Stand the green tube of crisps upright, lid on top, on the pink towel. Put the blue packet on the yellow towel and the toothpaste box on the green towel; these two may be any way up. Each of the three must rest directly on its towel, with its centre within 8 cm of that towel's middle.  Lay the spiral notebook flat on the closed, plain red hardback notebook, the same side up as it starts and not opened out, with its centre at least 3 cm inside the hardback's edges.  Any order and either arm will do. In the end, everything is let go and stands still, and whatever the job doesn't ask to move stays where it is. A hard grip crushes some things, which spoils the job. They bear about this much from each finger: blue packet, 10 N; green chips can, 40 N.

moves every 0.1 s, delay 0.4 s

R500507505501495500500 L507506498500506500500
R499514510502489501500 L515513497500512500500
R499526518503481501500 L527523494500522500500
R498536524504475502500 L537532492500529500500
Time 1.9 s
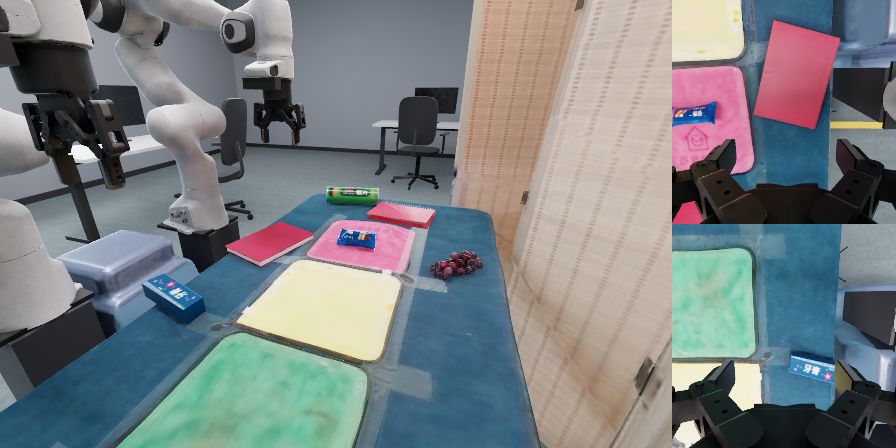C522 R421526351503600498407504536085e308445395 L463530466499600501408499538085e355445511

R498546529506470502500 L544539490500534501500
R498551532507467503500 L548543488501538502500
R498553533507465503500 L551544487501539502500
R498553534507464503500 L553544487502540502500
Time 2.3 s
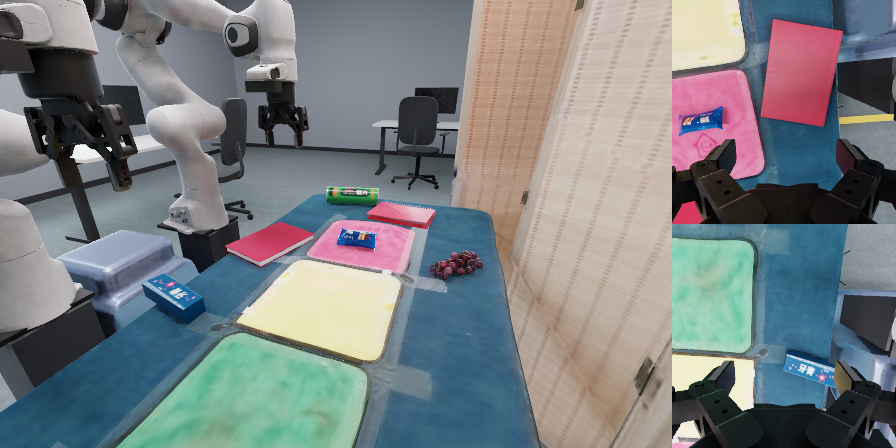C522 R420528353502600499403503526085e308445394 L467532465500600500413500549085e359443510

R498552534508464503500 L554544487502540501500
R497552534508464503500 L554544488502540501500
R497552533508465503500 L554544488501540500500
R497552533507465503500 L554544488501541500500
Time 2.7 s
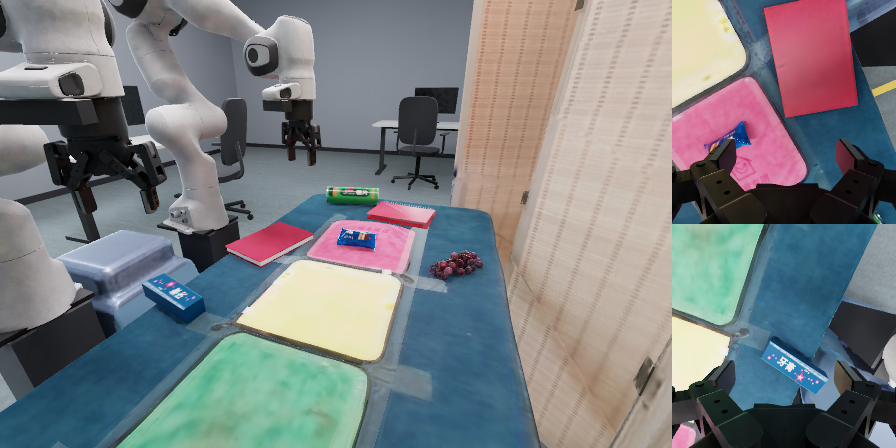C522 R420540362499600504400499494085e309443389 L479544463500600499436501577085e376438506

R497552532507465504500 L554544487501540501500
R497551531507466504500 L553543485500539501500
R498546527506470504500 L548539486500534501500
R498541523505474503500 L543536487499530501500
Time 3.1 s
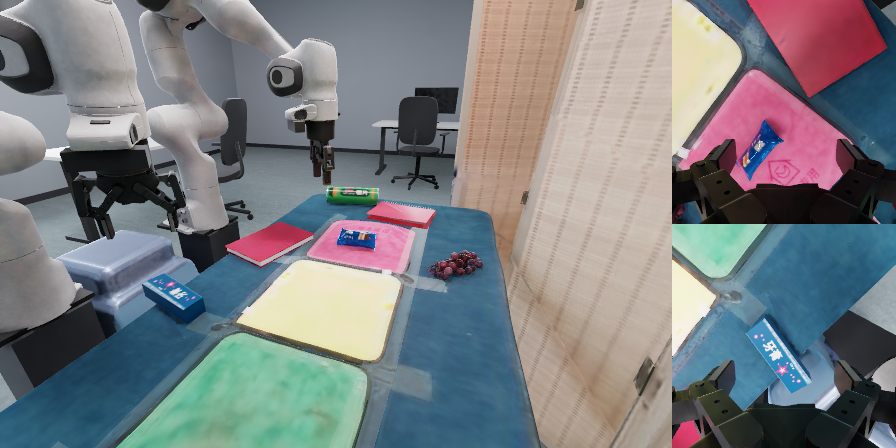C522 R419554371494599509409498459085e316440382 L493555460501600500471500596085e395436498

R498534518504479503500 L535529489499525501500
R498528515504483502500 L529524491499520500500
R499520509503489502500 L521515494499513500500
R499513505503493501500 L513509497499507500500
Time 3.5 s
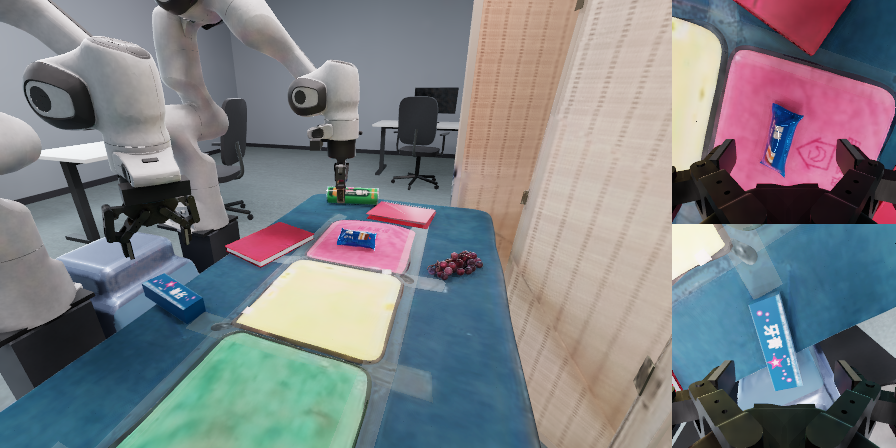C522 R418566380488599511427499431085e327437379 L506566457500600501508499600085e411440489

R500508502502497501500 L508504498499504500500
R501506501 L505502499
R501505501 L503502499
R501505502 L502503500
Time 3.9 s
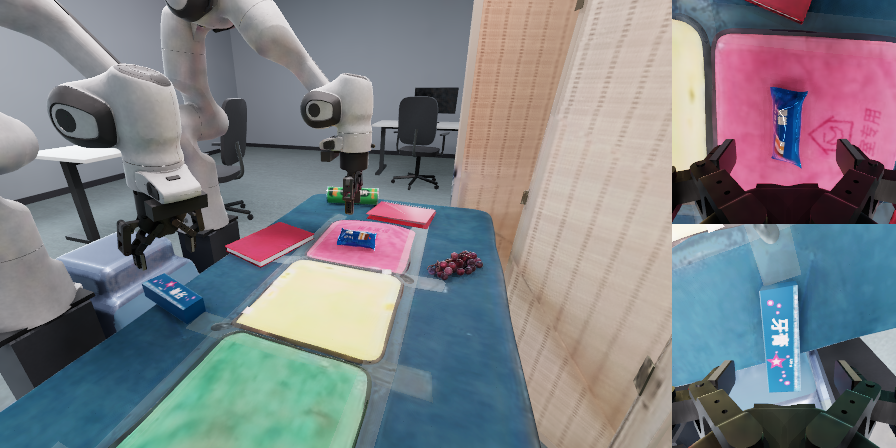C522 R418573384484598511439499421085e335436378 L513573455500600501527499596085e420443484

R501504502 L502503500
R501503501 L502503500
R501502500 L502502499
hold
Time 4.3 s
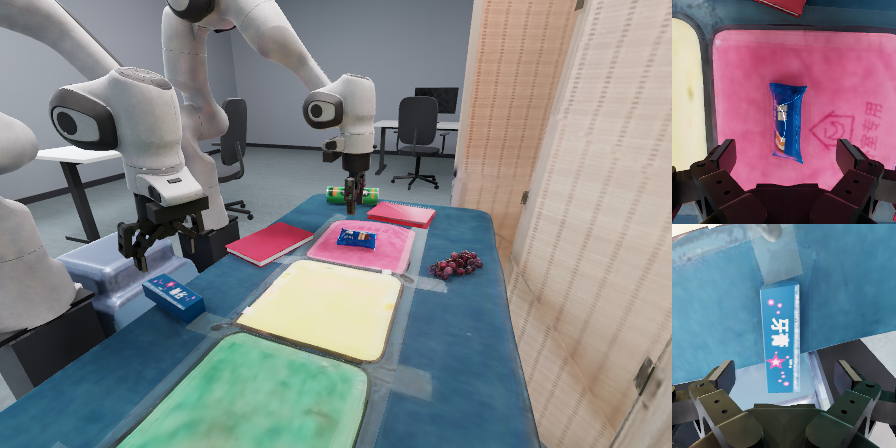C522 R418574384484598511440500420085e337436378 L514573455500600501529499596085e421444484

hold
hold
hold
hold
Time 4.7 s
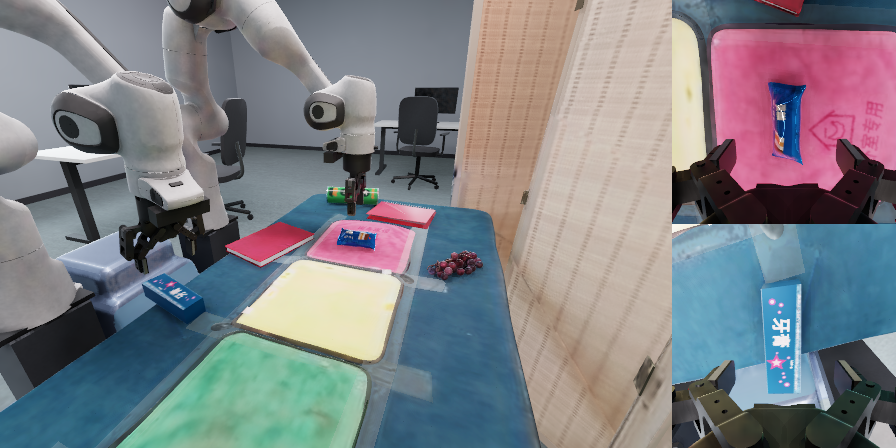C522 R418575385483598512441500419085e338436378 L515573455500600500530500596085e422444483

hold
hold
hold
R497509503500500500495 L500510501500500500487
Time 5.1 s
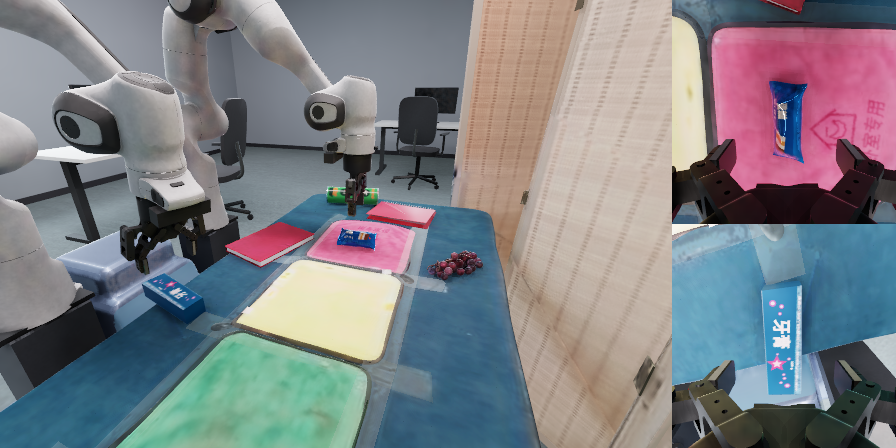C522 R418575385483598512441500419085e339436378 L515574455500600500530500595085e422444483

R495519506500500500495 L501520501500501500487
R492533508 L501535501500501500490
R488545509 L501546501500502500500
R486547508 L500547501
R487545506 L499545501
R490537504 L499535501
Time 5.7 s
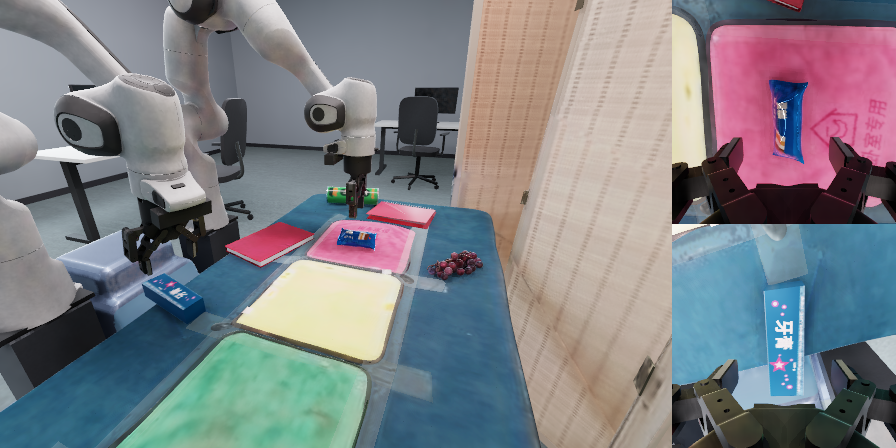C522 R418576386484598513441501420080e341436378 L515576455500600500530500595072e424445482

R492530502 L499527500
R494523501 L500519500
R495519501 L501514499
R496515501 L501511499
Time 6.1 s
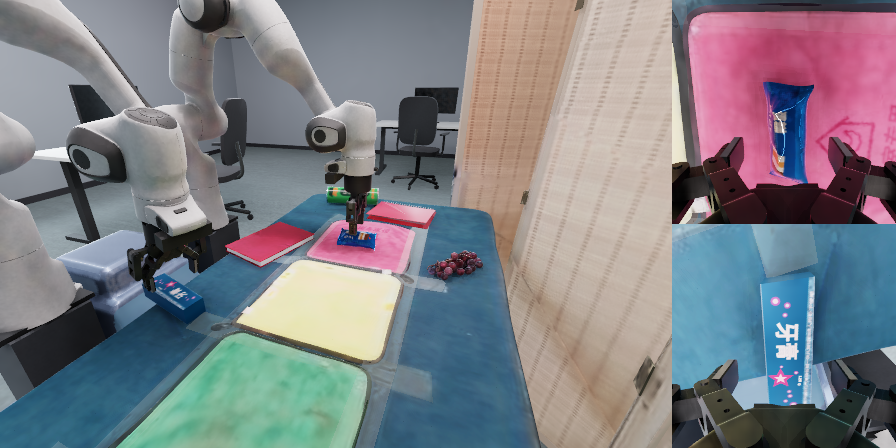C522 R416588388484598513440501420080e352437380 L516589455500600500531500595072e430450479

R497512502 L502509499
R497508502 L502506499
R498505502 L502504500
R499503502500499499460 L502502500500501500461
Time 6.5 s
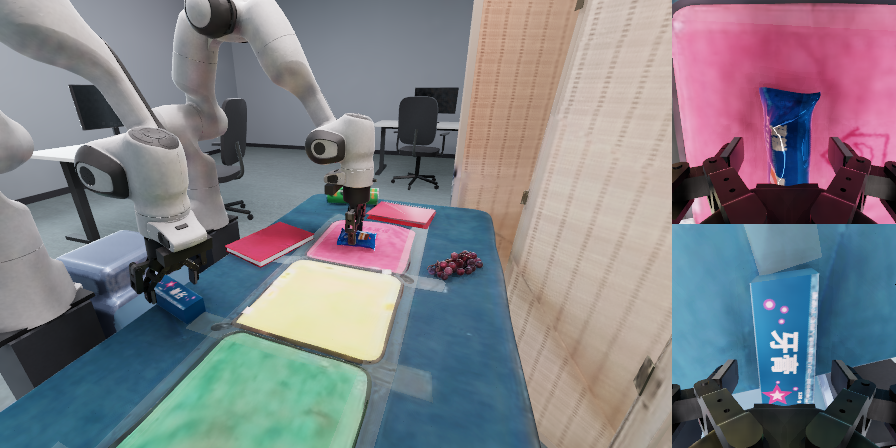C522 R414595388483598513440500420080e360438382 L515595455500600500531500595072e434452477

R499502502500499499460 L501501500500501500461
R499501502500499500460 L501501499500501500463
R498501502499499500460 L501501499500501500472
R499501501500499500460 L501501499500501500482
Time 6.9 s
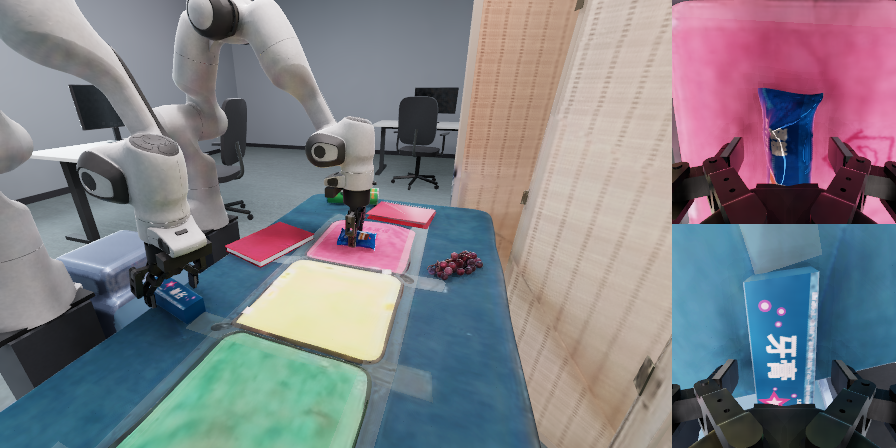C522 R414597388483598513440500420078e363439383 L515597455500600500531500595071e435453477

R499501500500500500460 L500501500500500500491
R499501499500500500460
R499501499500500500460
R499501499500500500460
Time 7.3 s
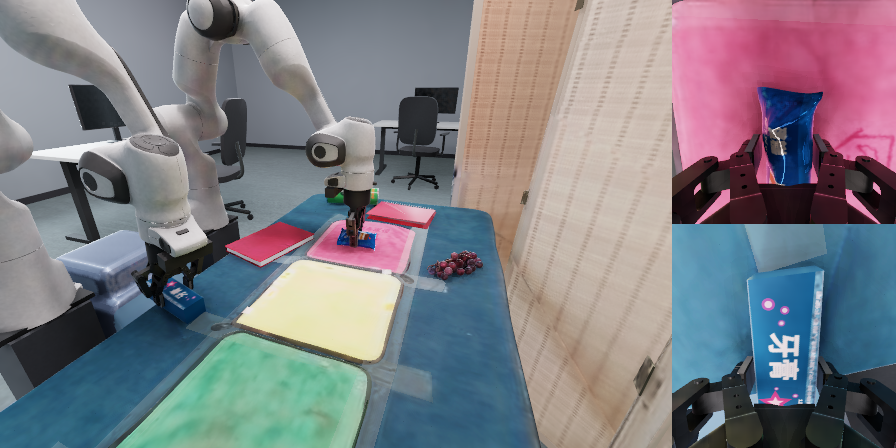C522 R414597389483598512441500419048e363439383 L515597455500600500531500595038e435454477

hold
hold
hold
hold
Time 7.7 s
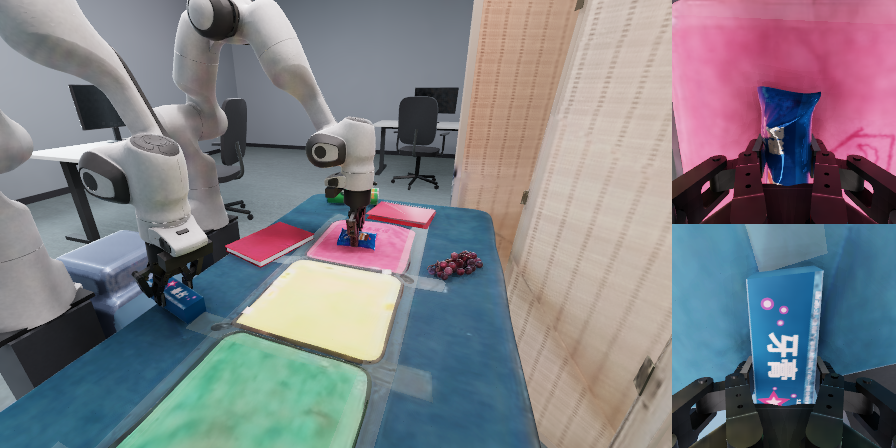C522 R414597389483598512441500419046e363439383 L516597455500600500531500595033e435453477

R499491499 L500490500
R499481499 L500481500
R499469499 L500468500
R498457500 L498457501
R497453501 L496453502
R496452501 L495453504
R495463500 L494465505
R493474499 L493477506
R492484498 L492486506503500501500
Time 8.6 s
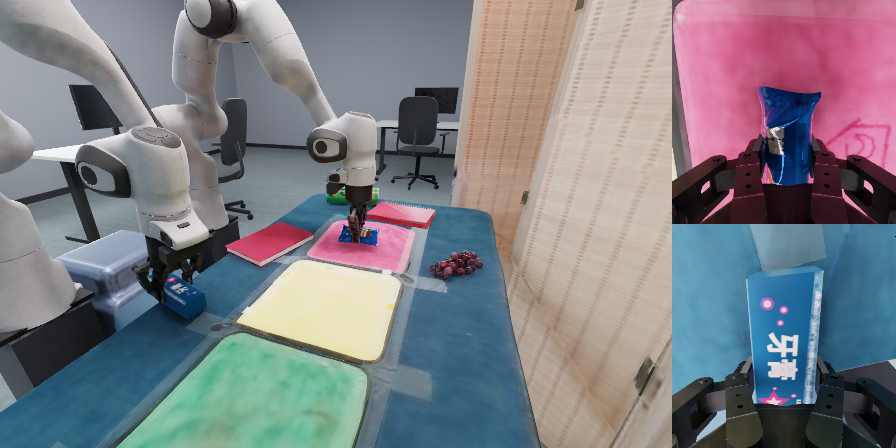C522 R415593389483598512443500418046e358438382 L517592454501600499531501595033e433452478

R491489497 L492492507503500502500
R492491497 L492493507503500502500
R494491498 L493492505
R497493499 L495492503
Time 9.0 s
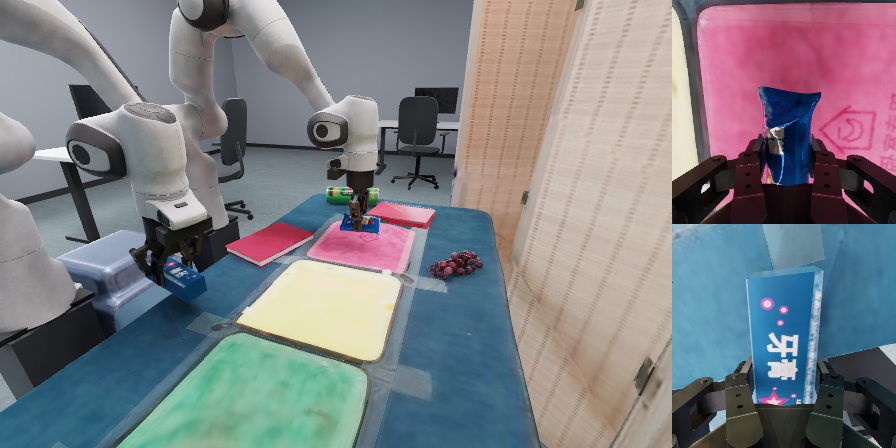C522 R416585390485598513442502418046e348436380 L518584453501600497532502595033e429448480

R499495500 L496494501
R499498500 L497497499
L498500499
L499502499
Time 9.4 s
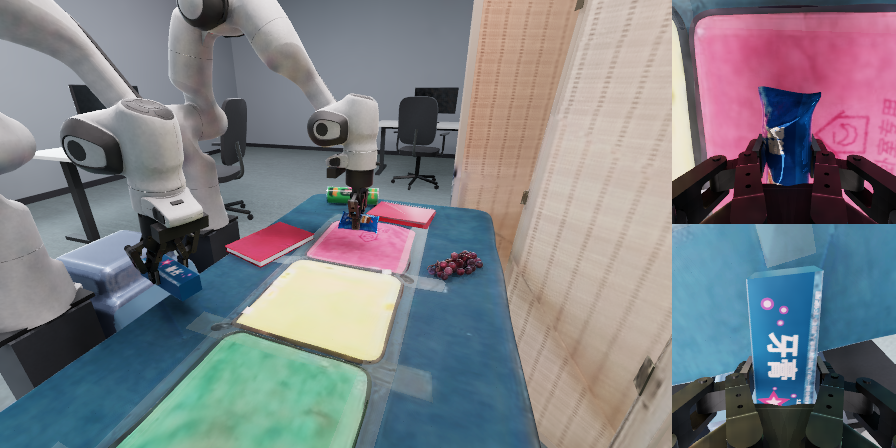C522 R414583389483598512442500419046e345436379 L516583455499600499532501595033e428448481

R501502499 L501502500
R501502499 L502502500
R501501499 L502501500
R501501499 L502501500
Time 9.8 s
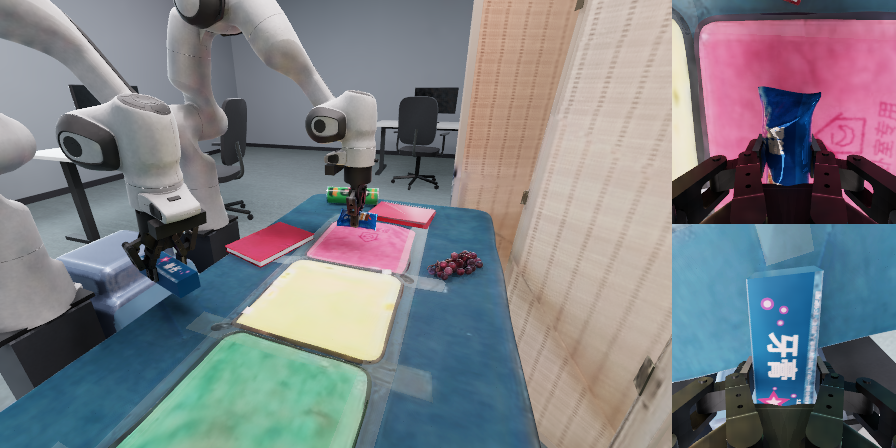C522 R413582389484598512441500419046e342436379 L515582455499600500532500595033e427447481

R501501499 L502501500
R501501499 L502501500
R501501499 L502501499
R501501500 L502501499
R501501500 L502501499
R501501500 L502501499
R509498492 L499498489
R516494485 L496494478
R529490472 L490490460
R539487462 L485488445
R549490452 L479489432
R555495446 L476490425
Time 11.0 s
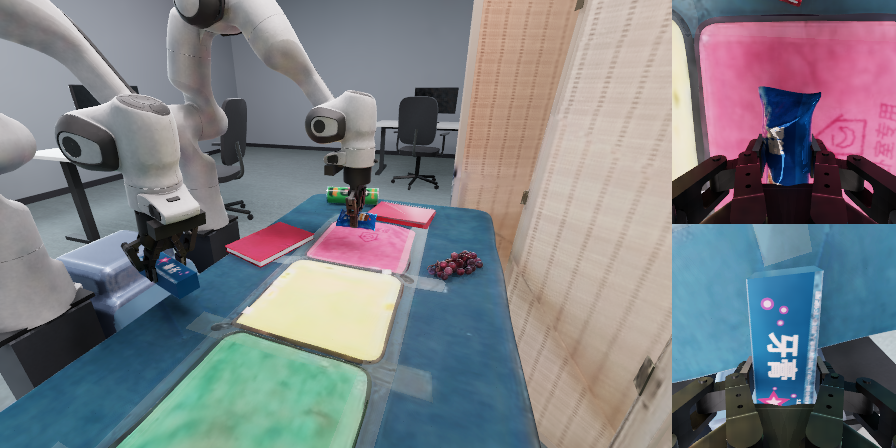C522 R414582388484598512441500419046e343436379 L515582454499600500532500595033e426447481

R559500443 L475493423
R560504442500498502490 L476496424
R561505443500498503490 L478500425
R562506444500498503490 L480504425
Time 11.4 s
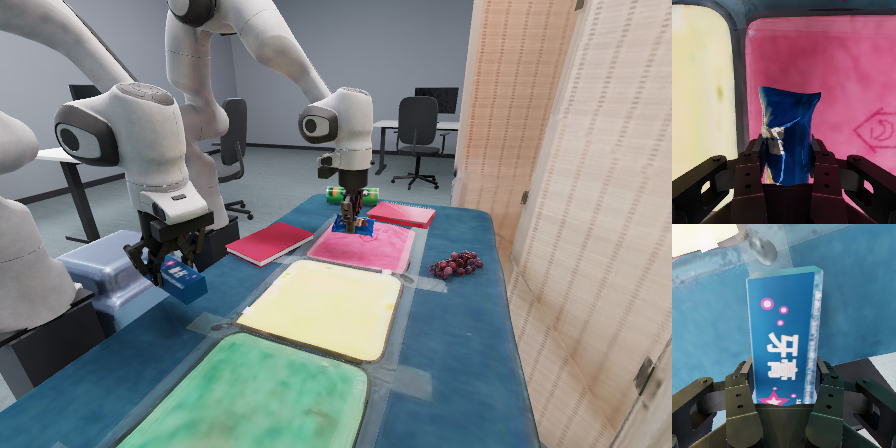C522 R423578377485598513440501420046e347436378 L511580438500600499532500595033e425447477

R563505445501498502490 L483516431
R565505447501498502490 L486526437
R565506447502498501490 L491536454
R566508448502498501490 L496541468
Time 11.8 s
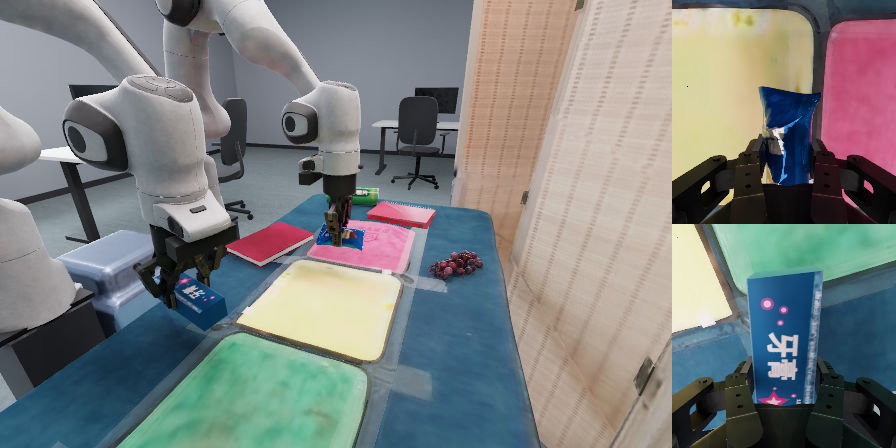C522 R439577359485598512440500420046e361439376 L502577415501600499532501595033e423448471

R561518454503498501490 L502539481
R556527460503499501490 L505534487
R545535473503499501490 L506526491
R535539484503499501490 L505520491
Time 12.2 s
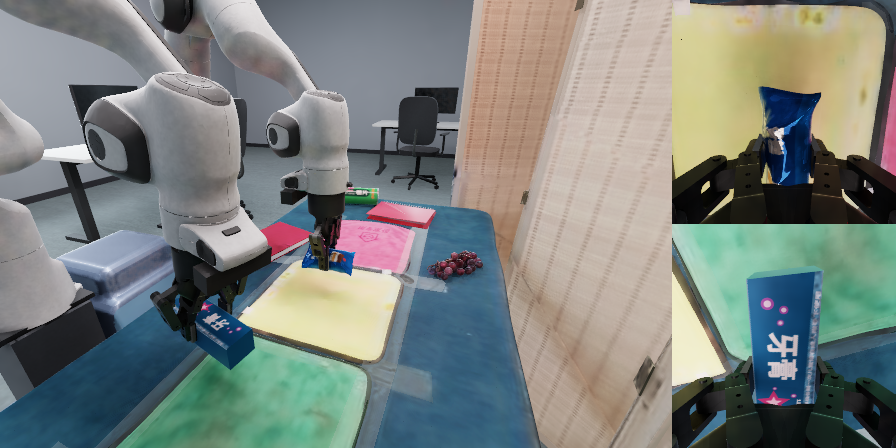C522 R455577342484598510440498420046e377444374 L496583397500600500533500595033e425453463

R527535495503498500490 L504515492
R521530501504498499490 L503512492
R519522503503499498490 L503508493
R517516503503499497490 L503505494
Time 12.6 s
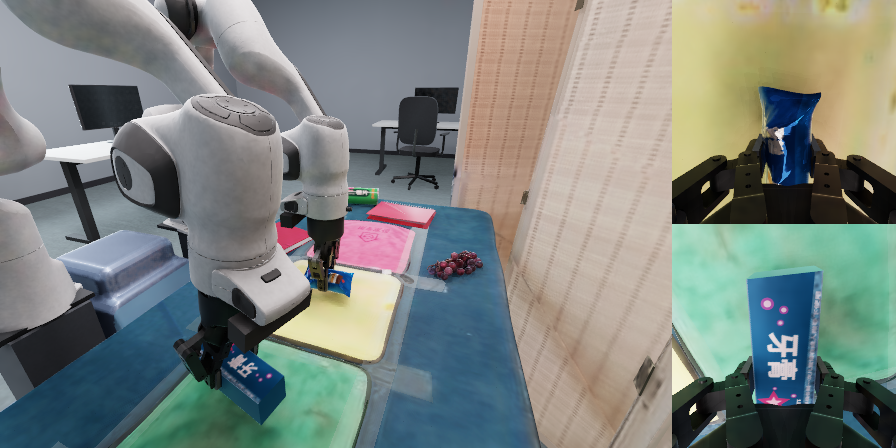C522 R467584328483598509440497420046e391453369 L496593395499600501532500595033e429458458

R517511503502499496490 L503503494
R516509504502499496490 L502502494
R516506505502499496490 L502502495
R515504505502499496490 L501502497
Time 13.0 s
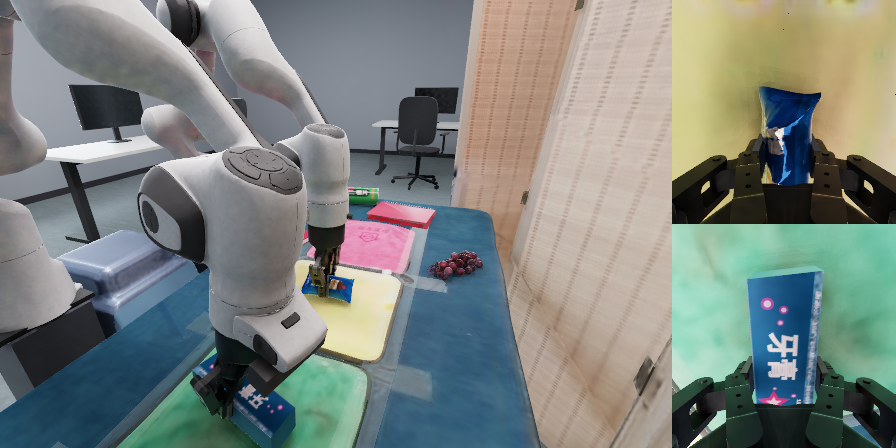C522 R469593326480597510441496420046e399460367 L496596394499600501532500595033e430460457

R515503505502500495490 L501502499
R514502505502500495490
R514501505502500495490
R511501504502499497490 L501499502
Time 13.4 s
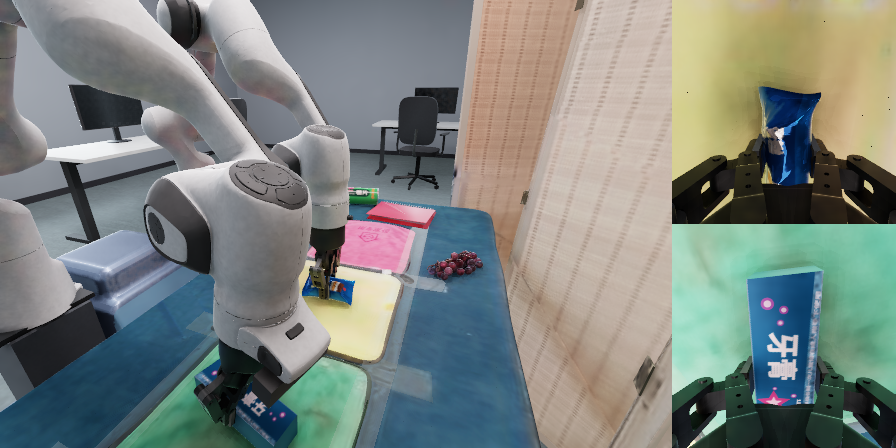C522 R470596326479597510441496419046e400462367 L496596392500600500532500595033e431461456

R507501502
R504501501
hold
hold
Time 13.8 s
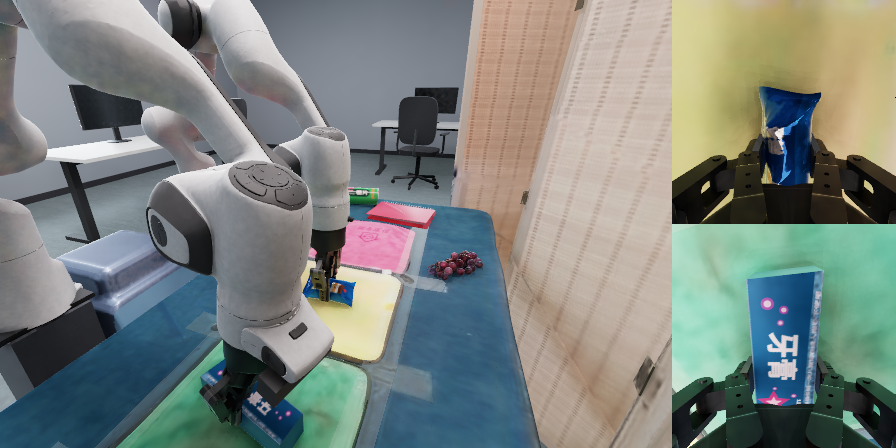C522 R472596326482598512441499419046e401462367 L497597392500600500532500595033e431461456

hold
hold
hold
R499499500500500500524 L499499501500500500527
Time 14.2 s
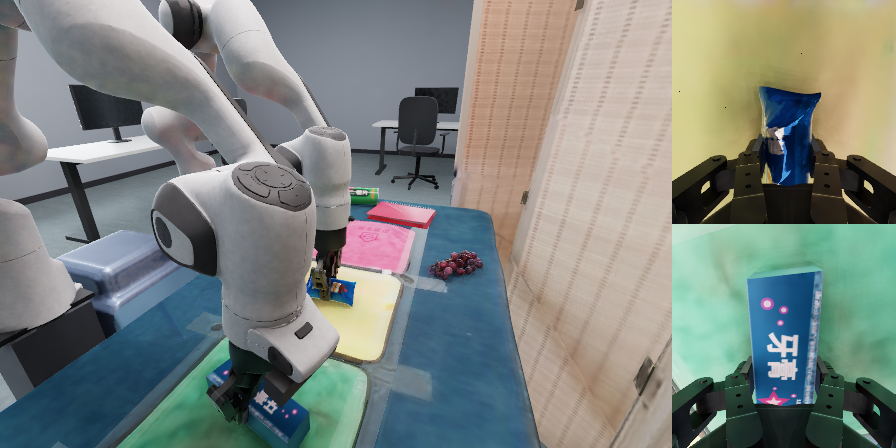C522 R473596327483598512441500419046e401463366 L497597392499600500531500595033e431461456

R499499500500500500524 L499499501500500500527
R499499500500500500524 L499499501500500500524
R499499500500500500518 L499499501500500500516
R499500500500500500509 L499499501500500500508
R498500501
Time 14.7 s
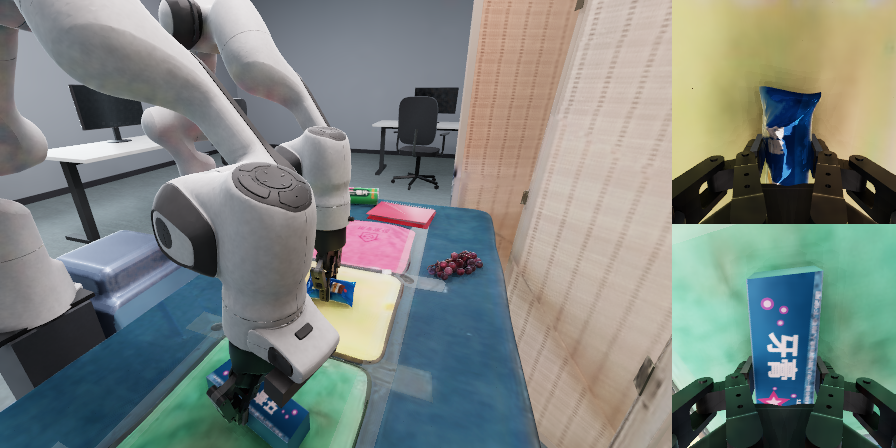C522 R473596327483598512441500419049e401463366 L497597392499600500531500595040e431461456

hold
hold
hold
hold
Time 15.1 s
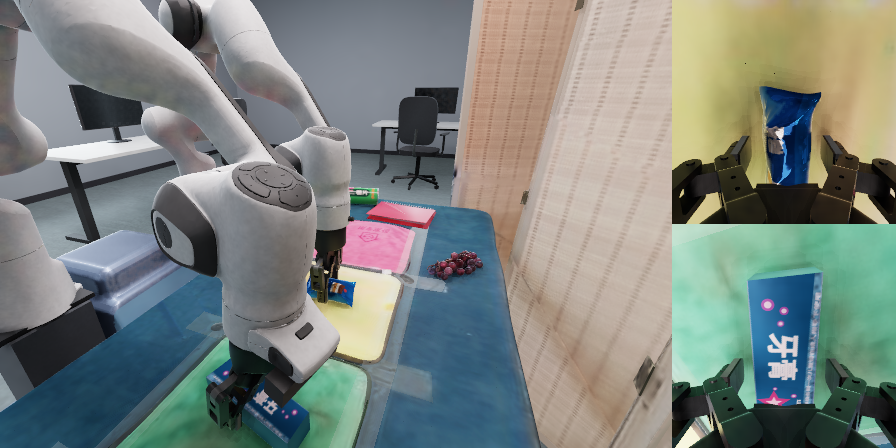C522 R474596327483598512441500419070e401463366 L497597392499600500531500595060e431461457

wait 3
R498487501 L499488501
R499474501 L499476501
R497453501 L499455502
R494434501 L499439505
R475425503500500502515 L501440518501492501500
R457423505499501502515 L503448531501483501500
R437431509499502503512 L506468547501473501500
R422440513499502503500 L507484557501467501500
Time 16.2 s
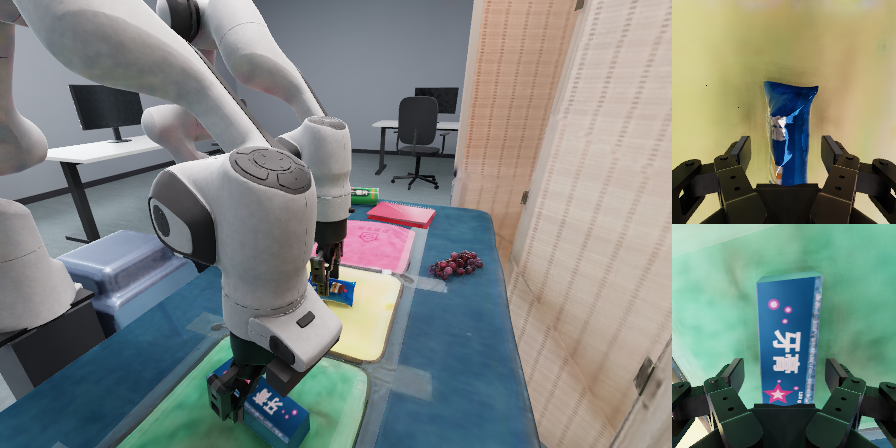C522 R475591327485598513442501419070e398460367 L497590392500600499531501595060e429458459

R415446516499502503500 L507495561501464502500
R413449517499502503500 L507499561500462502500
R421454517 L508498557499461502500
R429459516 L509496555498461501500
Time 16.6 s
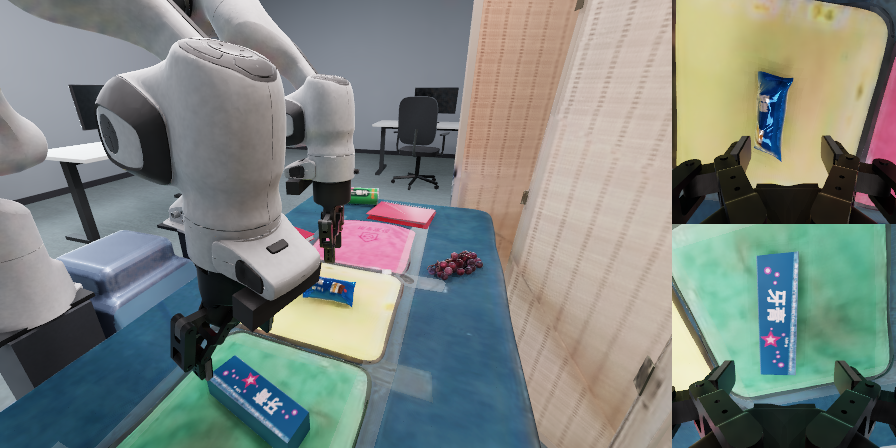C522 R467571326485598513443502418084e385450369 L500575399502600499516501599060e424451466

R442467513 L510495553498461500500
R451473510 L510495553498461500500
R466483507 L510495552498461500500
R477490504 L511495552497461500500
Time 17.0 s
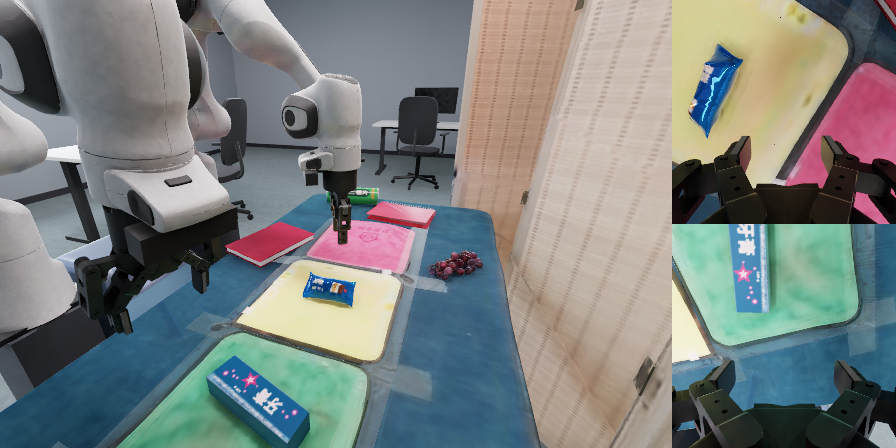C522 R446557329484598512443501418084e363440372 L504574418500600502479498598060e421447472

R485495502499502502500 L512495552497461499500
R489498500499502503500 L512495552498461499500
R491498498499502503500 L512495552498460499500
R492498498498502503500 L512495551498461499500
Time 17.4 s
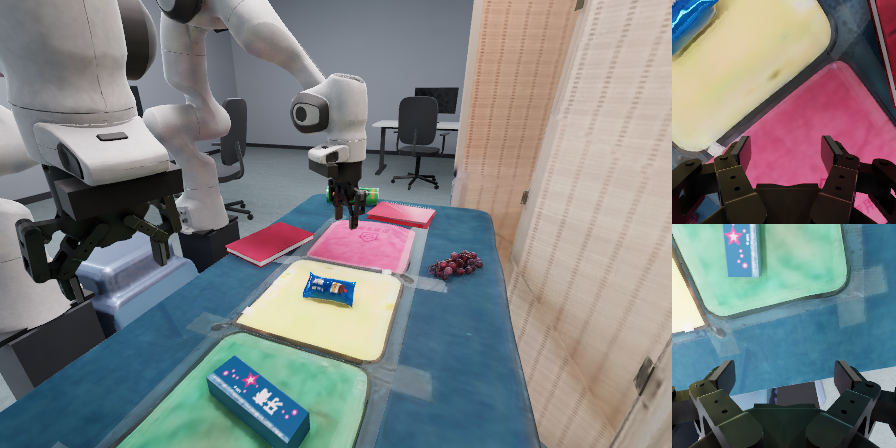C522 R435549332485598513443502418084e348437374 L508573436500600502444498583060e420445478

R493497498499502502500 L513495551498461499500
R495497499 L514495551498461499500
R497498500 L515495551500461501500
R499499501 L515495551502461503500
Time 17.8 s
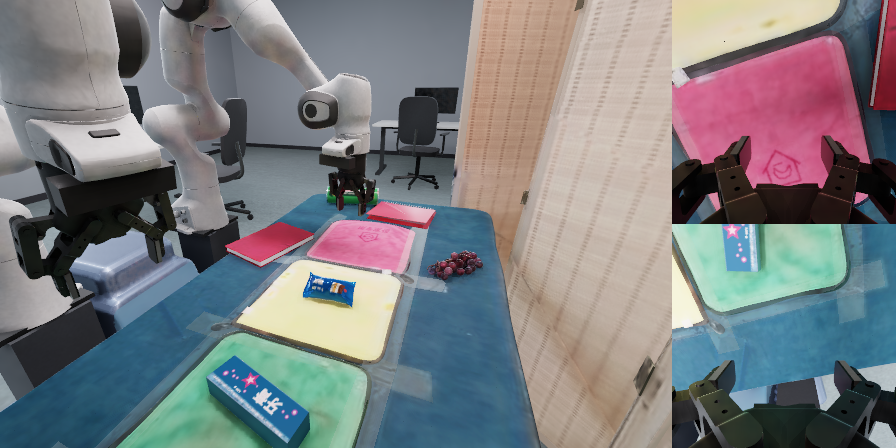C522 R433549333485598513442502418084e346436374 L512572454500600502417499555060e419443483

L514495551504462504525
L516494551506462506525
L520495552507463506522
L523496553509463507513
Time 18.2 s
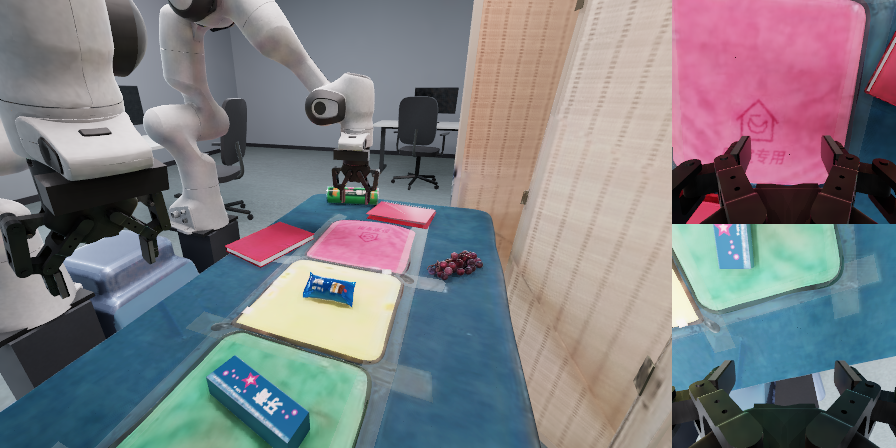C522 R432549332484598512441500419084e345436374 L515571471500600503402499520060e419442487

L524498555510463507505
L525500556510463507500
L525500557510463507500
L525500556510463508500
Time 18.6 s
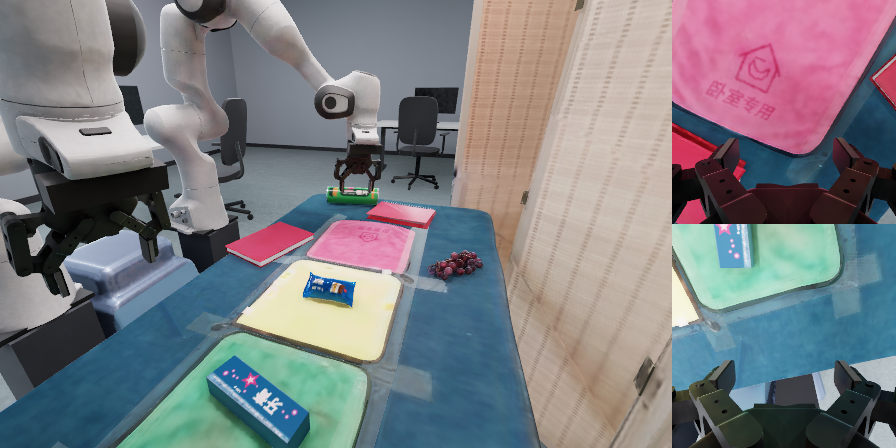C522 R432549332483598512441500419084e345436375 L517569487494600504402495482082e421443489

L526500555510463508500
L527500553509463508500
L528501552508463507500
L528502552508463507500
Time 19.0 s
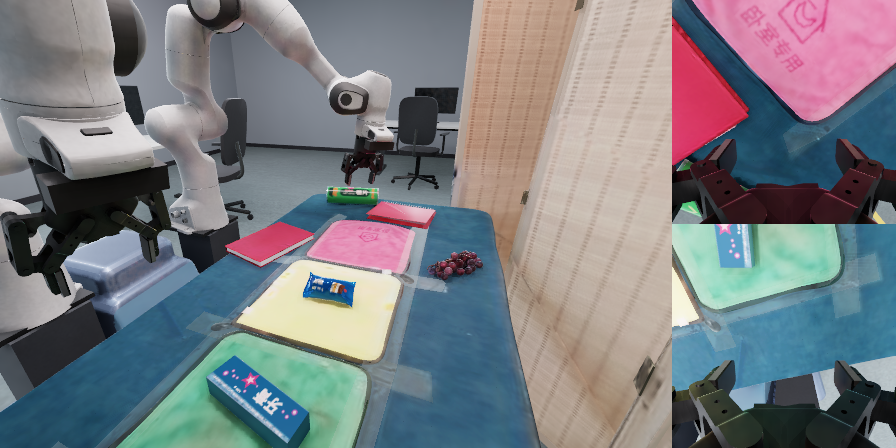C522 R432549332483598512441500419084e345436375 L521568504485599508416492447084e427446489

L528502552508464507500
L527502550508464507500
L526502543507469507500
L525503536507473506500
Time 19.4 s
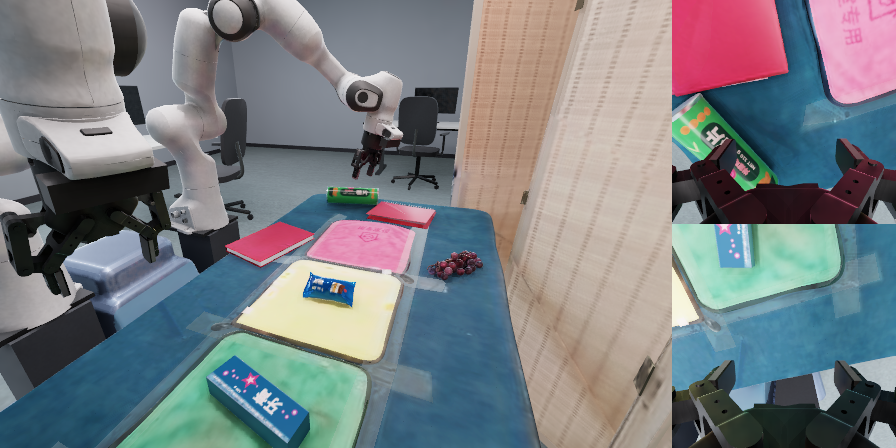C522 R432549332483598512441500419084e345436374 L524567522475597509442493419084e436451490

L523503527505479505500
L522504519504483504500
L518504509503489503500
L515503502502494502500
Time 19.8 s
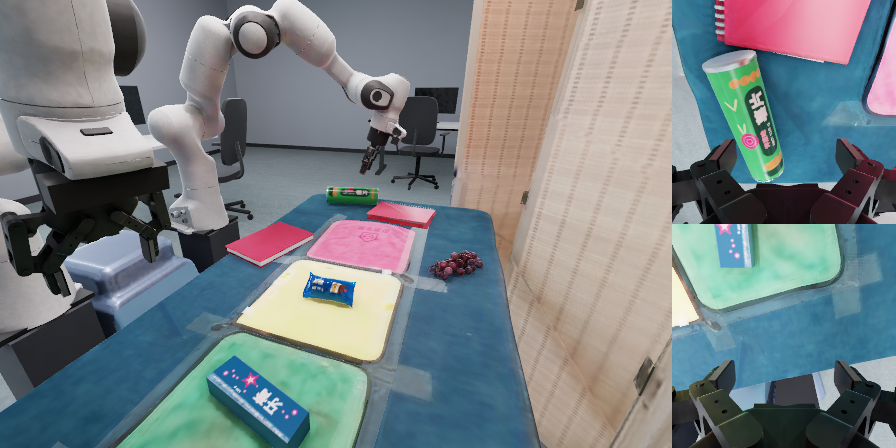C522 R432549332483598512441500419084e345436374 L528566538467594505474496404084e446459493

L513503497501497502500
L511502494
L510502494
L509503495
